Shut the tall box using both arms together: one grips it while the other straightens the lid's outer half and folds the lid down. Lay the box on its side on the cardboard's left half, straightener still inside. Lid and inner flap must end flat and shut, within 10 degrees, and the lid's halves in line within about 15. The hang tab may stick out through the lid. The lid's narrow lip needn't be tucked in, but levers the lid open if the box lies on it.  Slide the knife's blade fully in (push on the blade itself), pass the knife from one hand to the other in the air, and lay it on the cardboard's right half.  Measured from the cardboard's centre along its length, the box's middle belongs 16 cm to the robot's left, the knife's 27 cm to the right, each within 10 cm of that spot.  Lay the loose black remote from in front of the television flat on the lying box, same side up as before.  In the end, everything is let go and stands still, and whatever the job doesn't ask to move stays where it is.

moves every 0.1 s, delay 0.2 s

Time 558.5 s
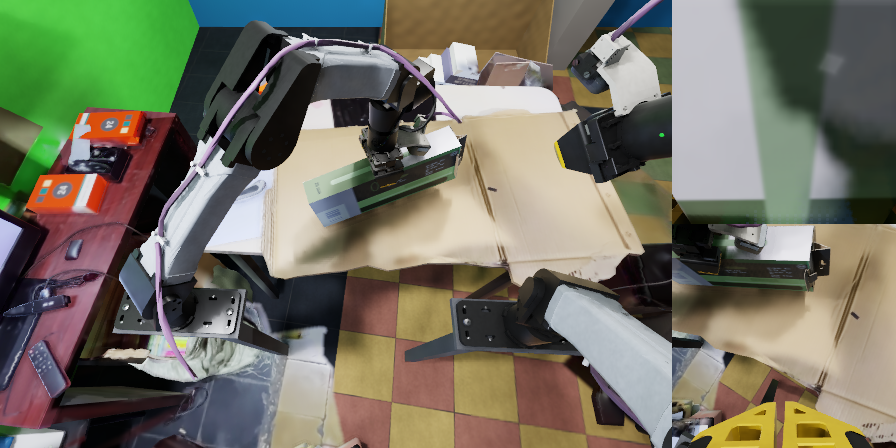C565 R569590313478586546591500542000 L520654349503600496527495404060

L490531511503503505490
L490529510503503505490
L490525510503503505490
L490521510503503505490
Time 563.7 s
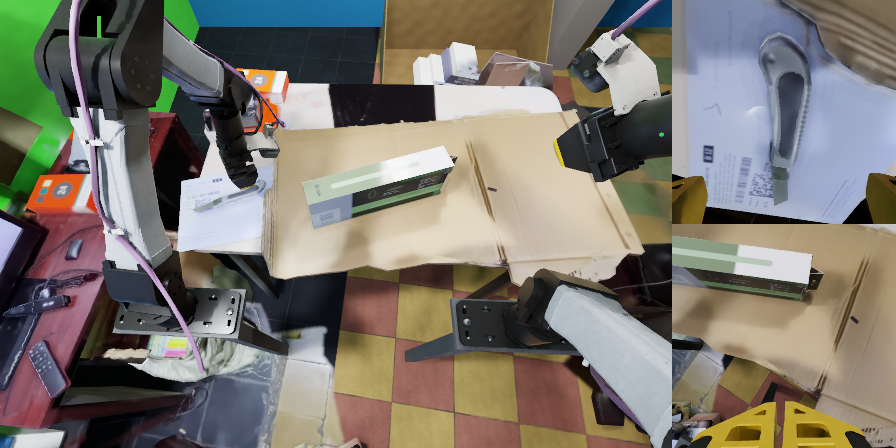C565 R569590314478586547590500543000 L436668359488599492544499410072

L500498502
L500498502
L500498502
L500498502
L500498502
L501498502
L501498502
L500498502
L500498502
L501503502500500500495
L501508502500500500495
L502521502500501500490
L504535502501501500492
L504545502500501500491
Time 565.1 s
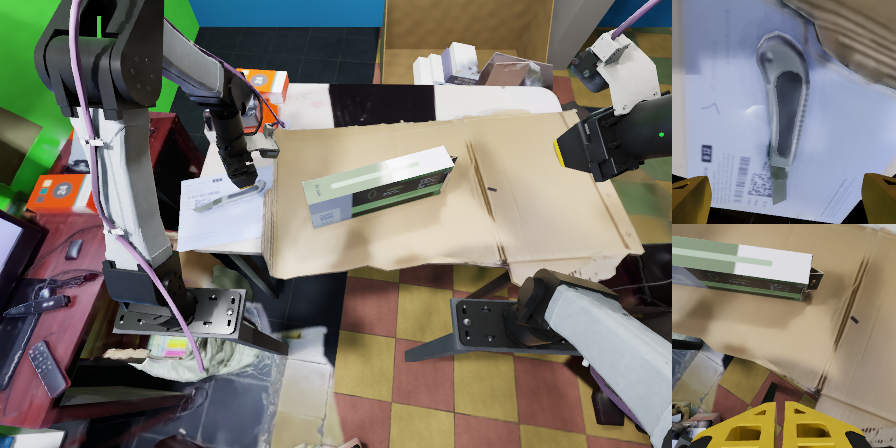C565 R569590314478586547590500543000 L436668359488599492544499410066

L505550501500501500495
L504542503
L504533507503501500500
L503527509504500500500
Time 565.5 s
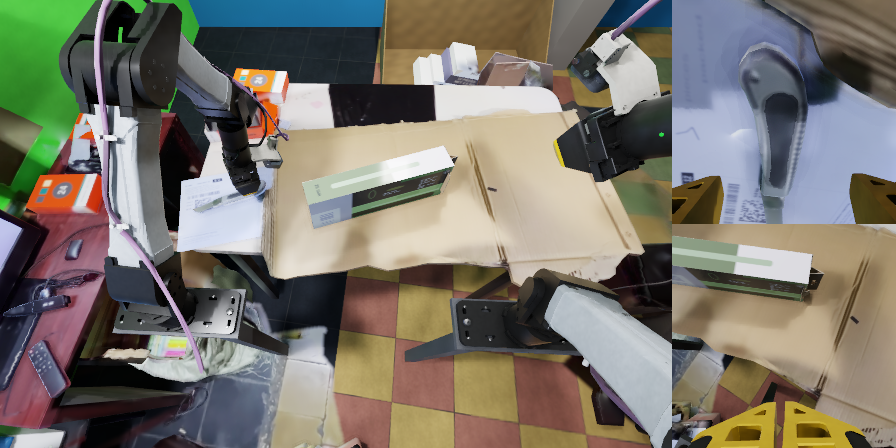C565 R569590314478586547590500543000 L436678358487599490544496410056

L503526509504500500500
L503524508
L503522507
L503517507
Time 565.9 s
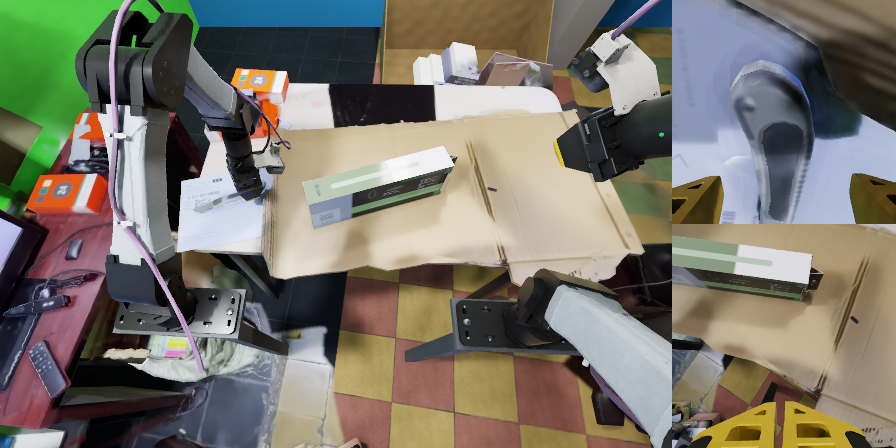C565 R569590314478586547590500543000 L437684358487599491543498410056

L503514508
L503512508
L503512507
L503512506
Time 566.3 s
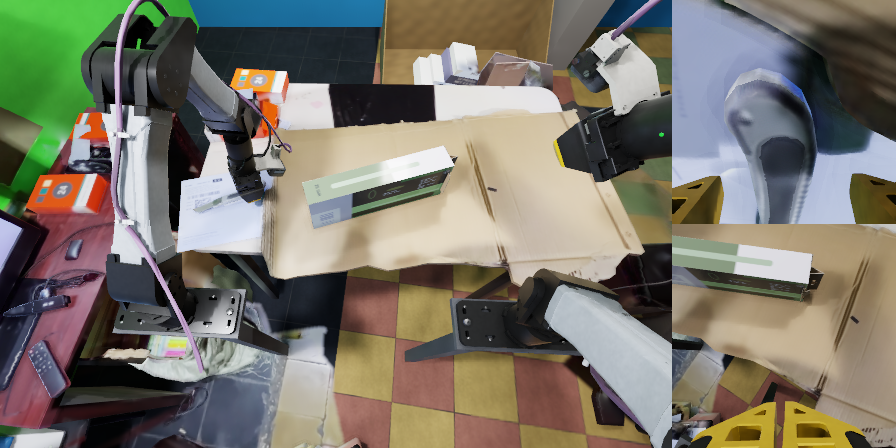C565 R569590313478586547590500543000 L437685358487599492543498410056

L502512506
L502510504
L501506503
L501503502
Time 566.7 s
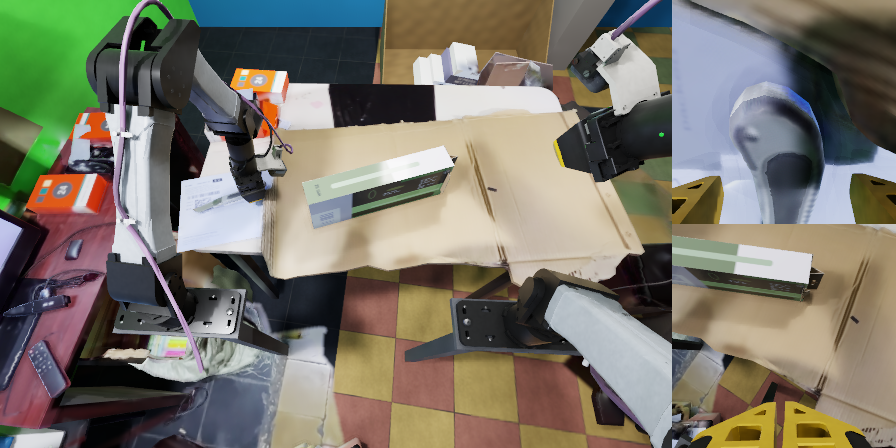C565 R569590313478586547590500543000 L437688359487599492543499410056

L500501502
L500500501500500500488
L500500499499500500488
L500500499499500500493
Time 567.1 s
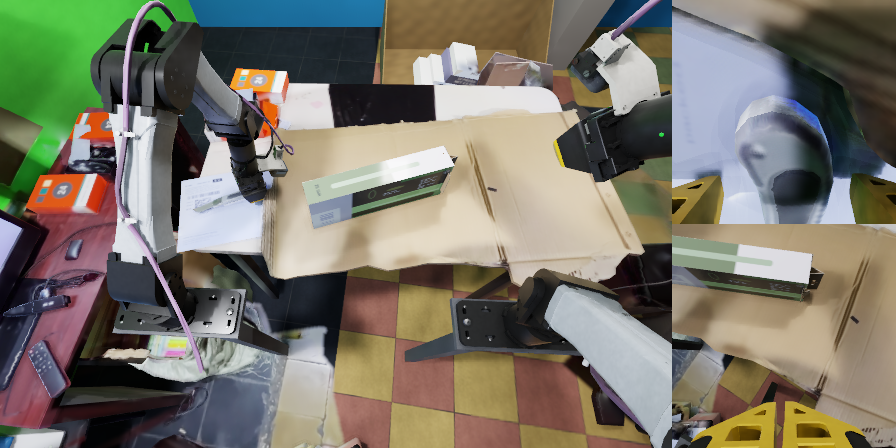C565 R569590313478586547590500543000 L437688360487599494543500410054

L499500497
L499500497
L499500497
L499500497499500500470
L499500497499500500470
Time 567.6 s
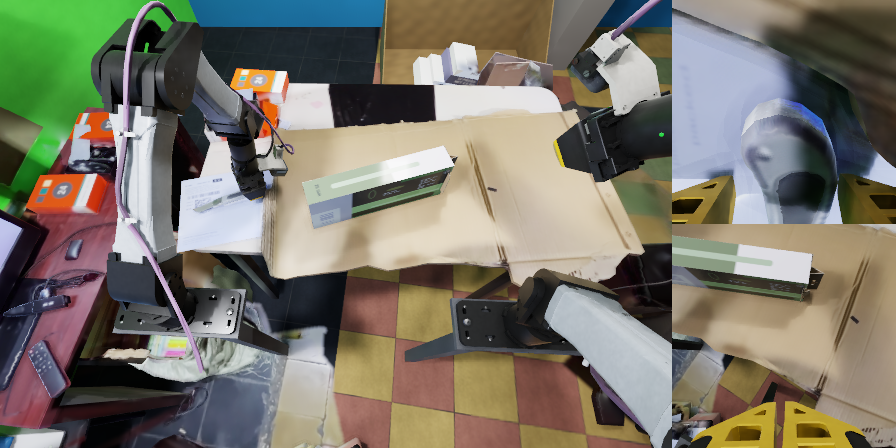C565 R569590313478586547590500543000 L438688360487599494543500410045

L500500497499500500478
L500500497499500500478
L499500497499500500478
L499500497
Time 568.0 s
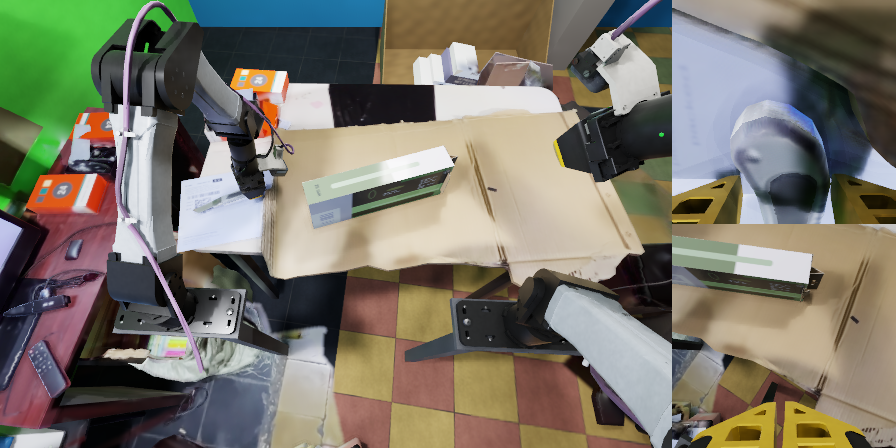C565 R569590313478586547590500543000 L438688360487599494543500410038

L500500497
L500500497
L500500497
L499500497
L500500497
L500500497
L500500497
L499500497
L499500497
L499500497
L500500498
L500500498
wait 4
L500495499
L500489499
L500475499
L500460499499499500490
L507444504501491500490
L515432517505484499490
R494504501500499500500 L526427523507471500490
R488507504501498500500 L535426523507461500490
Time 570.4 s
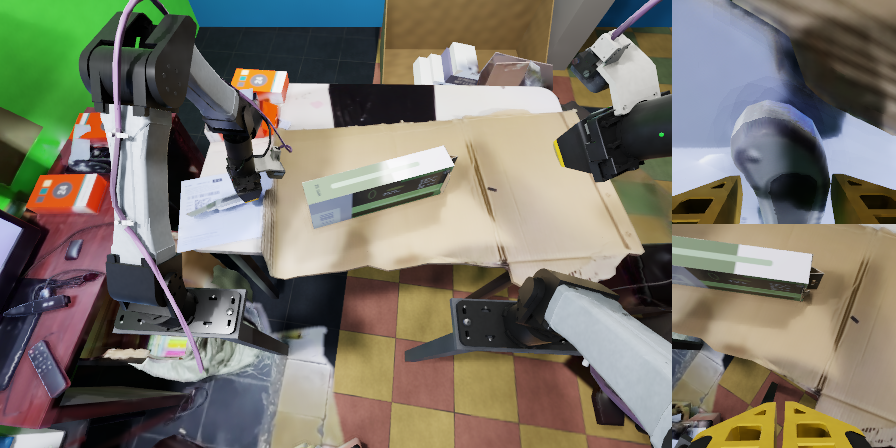C565 R569590313478586547590500543000 L437681355486598486546494411038

R472516509501495501500 L542427521507453499490
R461525515502493501500 L543426516506449499490
R453531520502493501500 L543428514505447498490
R452531526504495501500 L543431513504445498490
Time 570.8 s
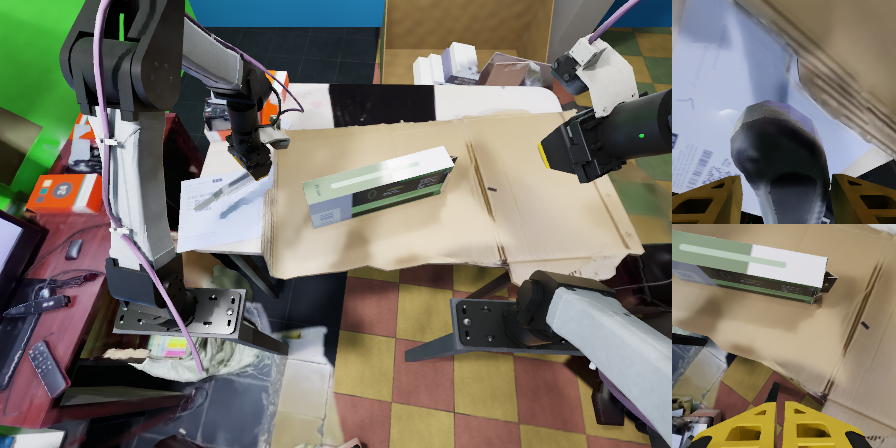C565 R562592314474586544587501549000 L446664359487598486572499431038

R451529531506497501500 L543436512504445498490
R450529534507497502500 L544440510504445498490
R449530535507497502500 L544445509505445498490
R447529535508496503500 L545449510505445497490
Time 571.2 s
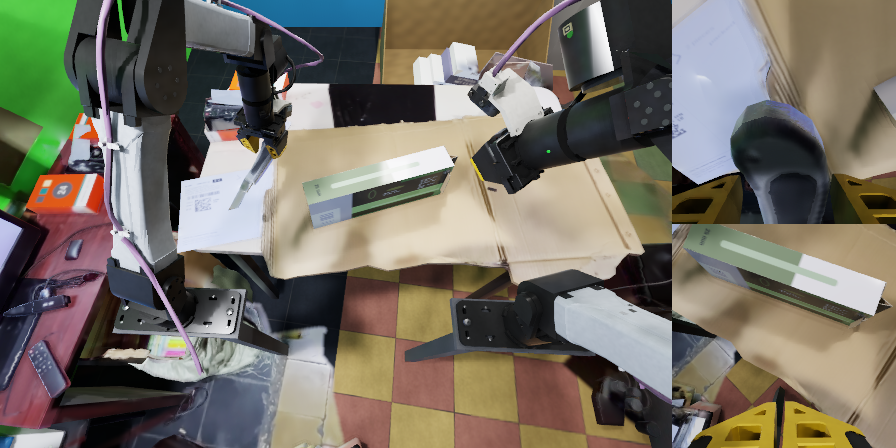C565 R543604318467587538577502563000 L459648361493598482598503479038

R448525533509495504500 L545454511506445497490
R449522532509495504500 L544458513506446497490
R457519528508496504500 L541463513506450496490
R463516523507497504500 L539466513506454496490
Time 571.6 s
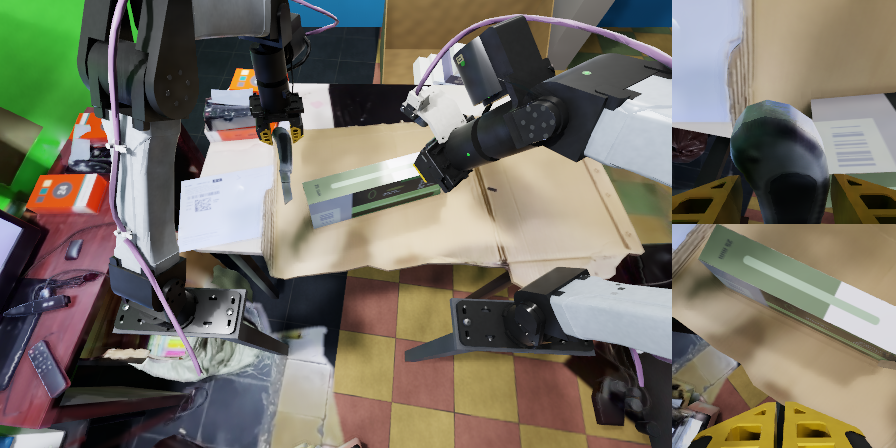C565 R529613324464587534572502569000 L469641362498598481597506522038

R473508519507498504500 L533470513505462496490
R480504515507499504500 L530472513505468496490
R487500512506500503500 L524476513505476495490
R491499510505500503500 L519481511505482495490
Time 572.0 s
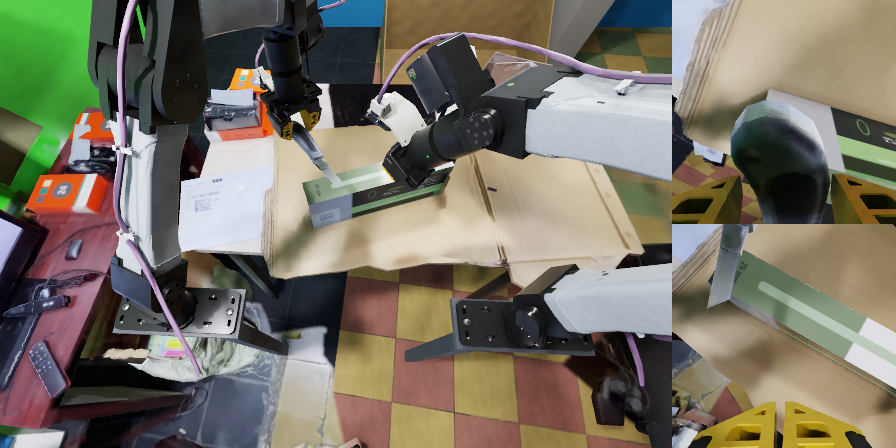C565 R519619329461586534568502573000 L477635362503599484581507559038

R494499507504501502500 L515484510504488495490
R495500506504501501500 L514484510505493495490
R496500506504501501500 L513484510505496495490
R496500506504501501500 L513484511505497495490
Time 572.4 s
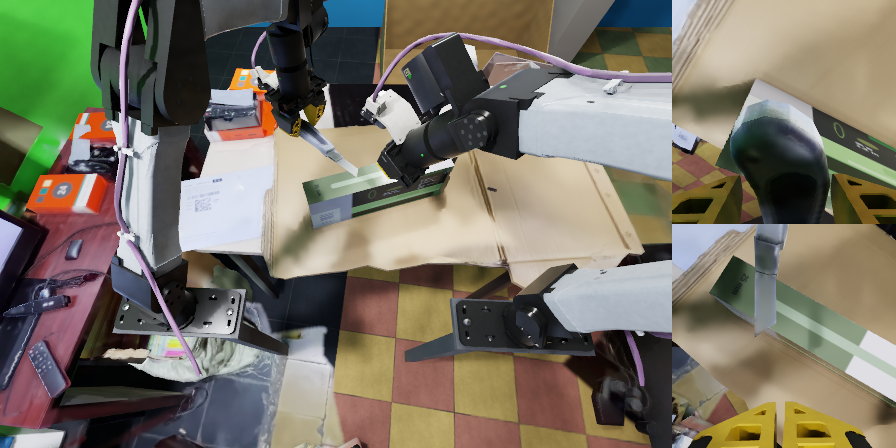C565 R517619330460584535568502574000 L480634363504599485570508571038

R498501504 L513484511506498494490
R499503502 L513484511506499494490
R501504499 L512487510505499495490
R502505498 L509488509505500496490
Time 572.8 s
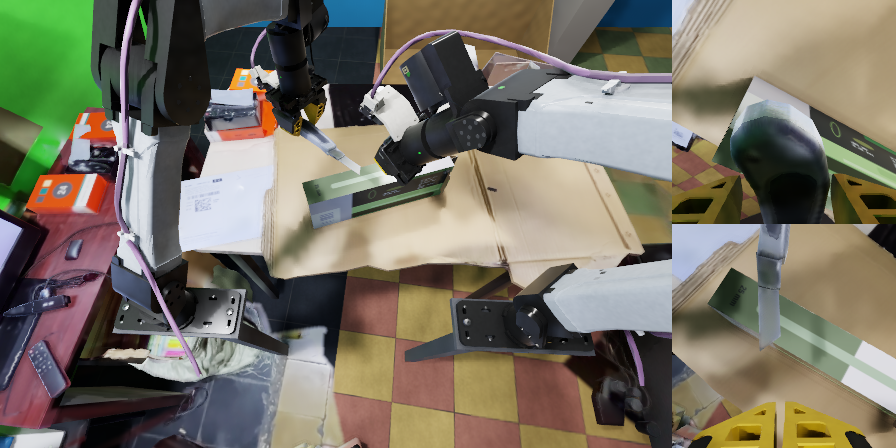C565 R516618332459582539568500573000 L481633363506599486568507573038

R502504498 L506491507504500497490
R501502498 L502495504
L501496503
L501496503
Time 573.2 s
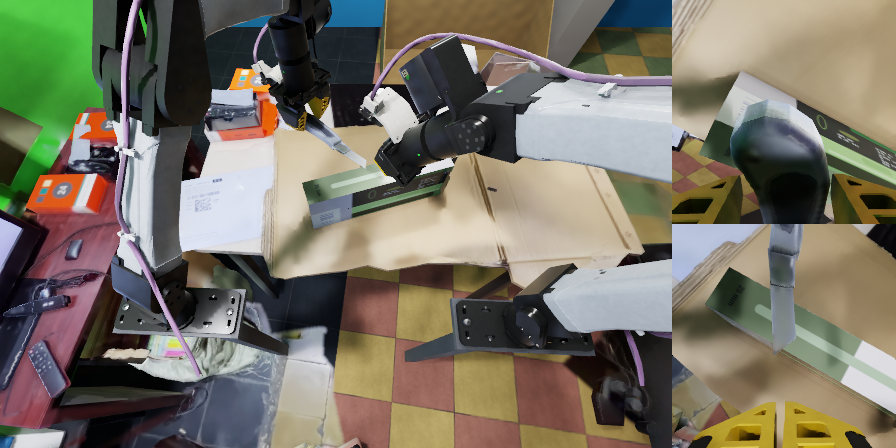C565 R516619332459583539568499573000 L483631365508599488568503573038

L500497503
L500497503
L500497502
L500498501
hold
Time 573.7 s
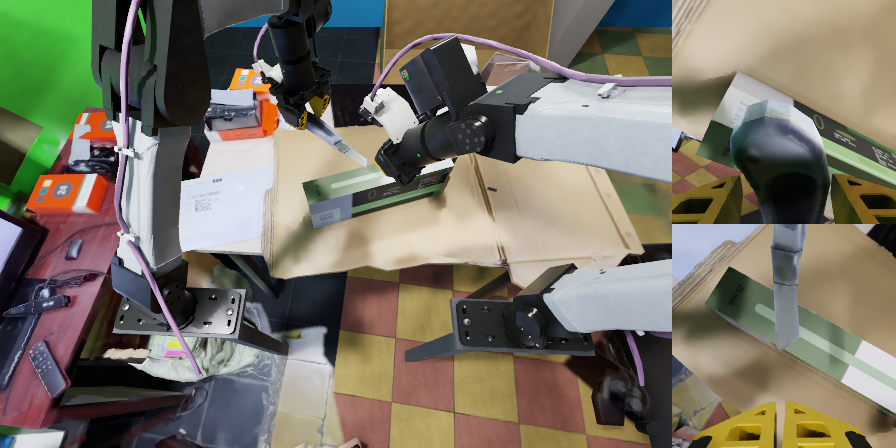C565 R516619332459583539568499573000 L483630365509599489568502573038

hold
L499501499
L499502499
L499502499
L499502499
L499501499
L499501499
L499501499
R501523505498505499500 L499501499
R502546511497510497500 L499501499
R499553513497509497500 L499501499
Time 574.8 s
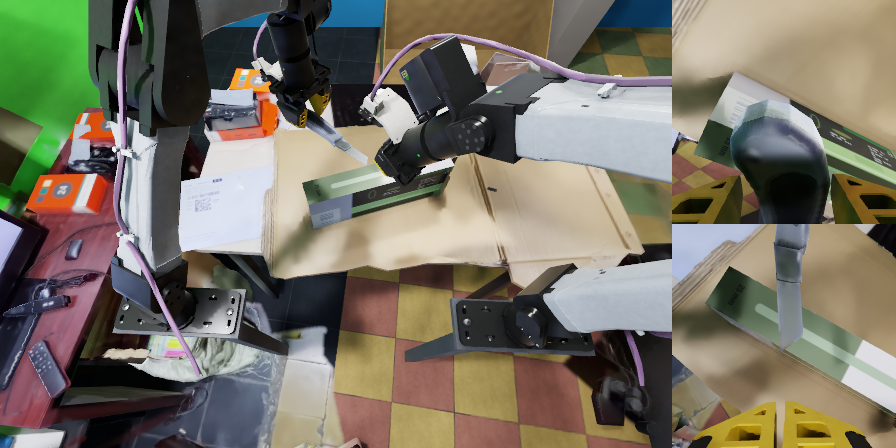C565 R516620332459583539569500573000 L483630366510599490568501573038

R493544516500506499500 L499501499
R486516521505503503500 L499501499
R482501523507502505500 L499501499
R480494523506501504500
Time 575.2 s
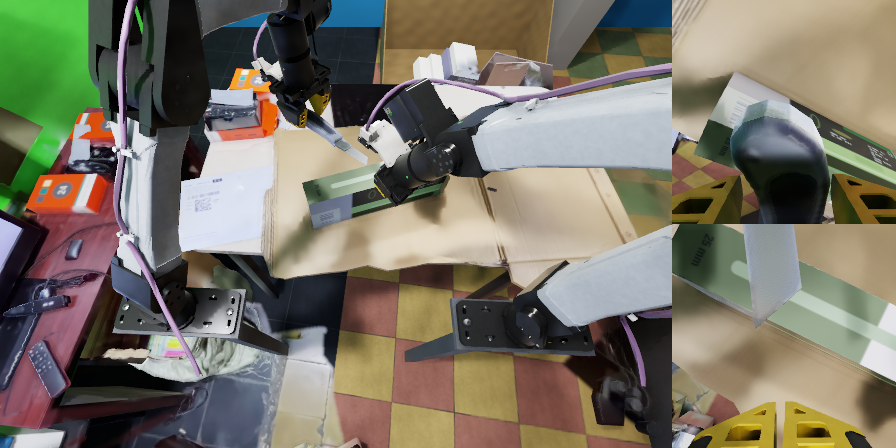C565 R517638332468588534573501568000 L483630366510599490568501573038

R478492523505501504500 L499501499
R476490526505501503500
R476489527505501503500
R477491526504501503500
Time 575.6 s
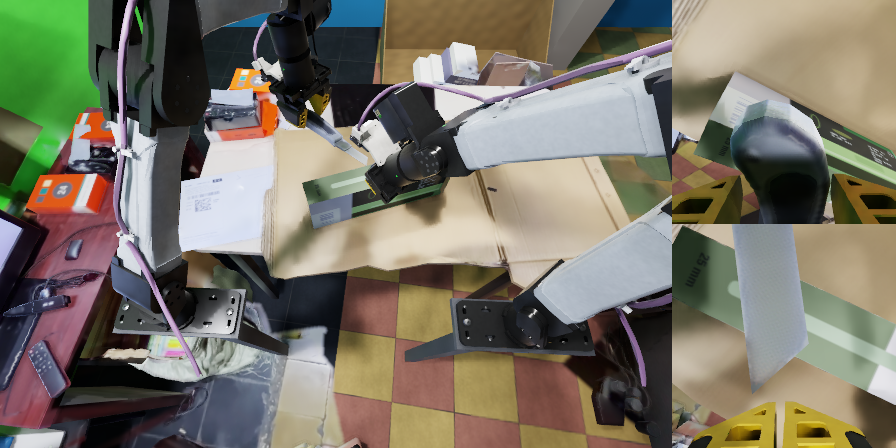C565 R514639335467587536574501568000 L483630366510599490568501573038

R478492525504501503500
R475489526504501503500 L502500497
R473486528505501504500 L505500495
R472485529506500504500 L506500494498500498490
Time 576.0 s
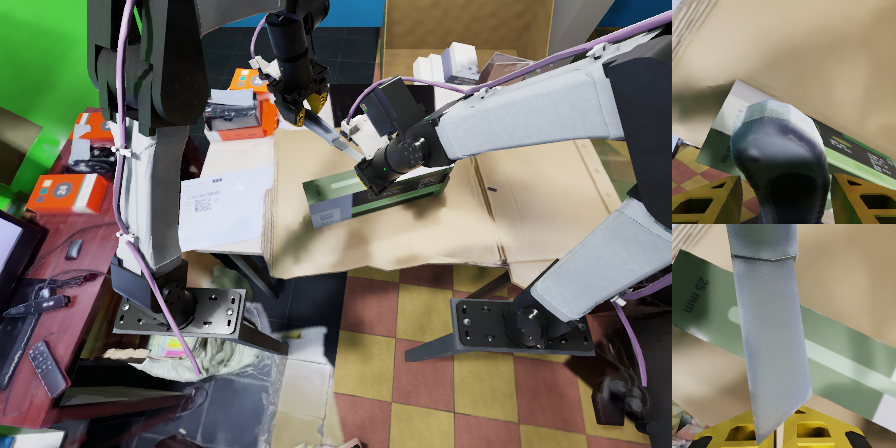C565 R510641339468588535574500567000 L482630367507599492568501574038

R472485529506500505500 L506500494498500498490
R475485527506500505500 L506500494498501498490
R477485525506501505500 L506499495498500498490
R482485522506501505500 L506498495498500498490
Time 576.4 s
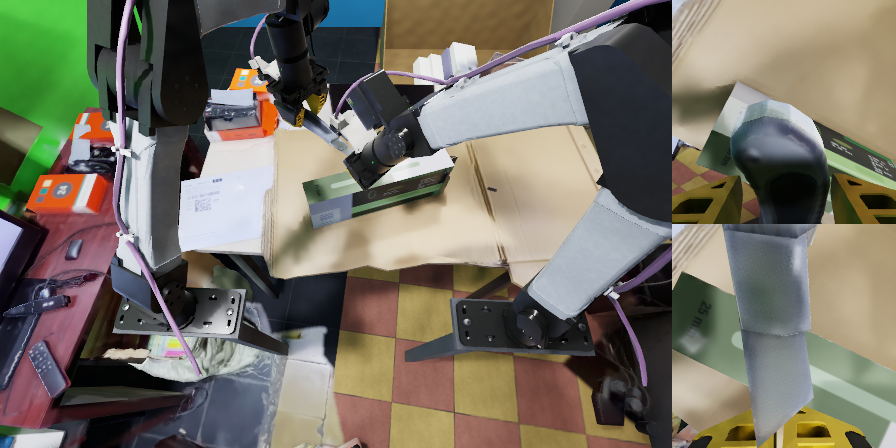C565 R506641342468589534574500568000 L481630367507599492568501574038

R484485520506501505500 L505499496
R493483512506501505500 L503499496
R501481506506501505500 L501499497
R503474504509498507526
